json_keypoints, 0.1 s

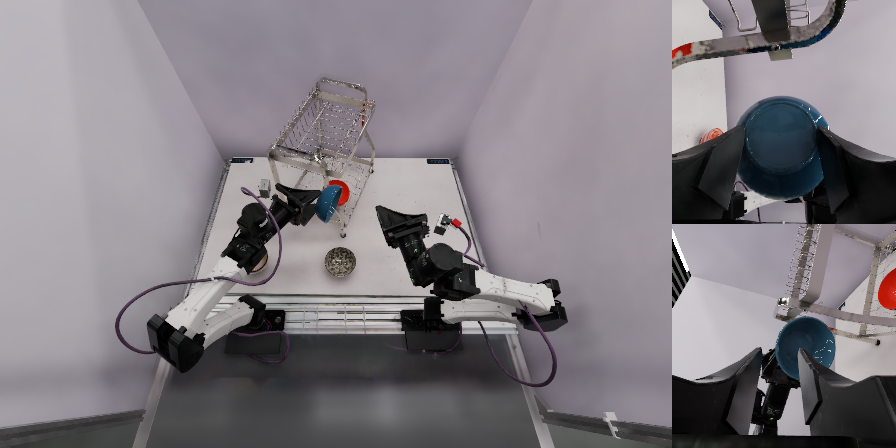R 183 -101 419, 97 24 8, 13 -23 -96, 35. L 270 82 359, 78 -62 -2, -6 -10 99, 70. Camera -191 9 982, 52 1 -86, 0 -100 -2
{"right": {"points": [67.1, -130.0, 409.4, 179.6, -94.9, 445.2, 186.9, -107.7, 392.1]}, "left": {"points": [175.5, 156.5, 361.9, 267.0, 77.3, 404.1, 272.0, 86.7, 314.6]}}

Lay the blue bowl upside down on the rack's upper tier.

{"right": {"points": [67.6, -126.8, 394.1, 181.2, -90.3, 424.6, 187.5, -108.7, 372.3]}, "left": {"points": [169.2, 167.1, 391.1, 257.4, 81.6, 421.2, 271.7, 107.5, 347.0]}}
